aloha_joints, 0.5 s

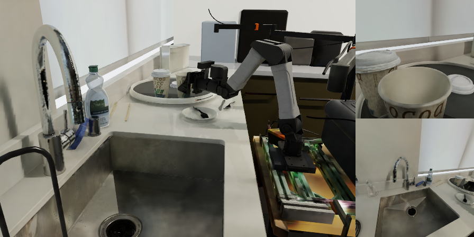R joints -33 108 52 59 0 1, 448 -288 68, 84 -54 5, -54 -84 -2, 73. Camera 280 972 403, 15 -92 -36, -99 -16 1
[-0.573, 1.886, 0.899, 1.034, -0.002, 0.019, 0.99]

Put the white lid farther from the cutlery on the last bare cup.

[-0.600, 1.654, 0.623, 1.020, -0.025, 0.018, 1.00]
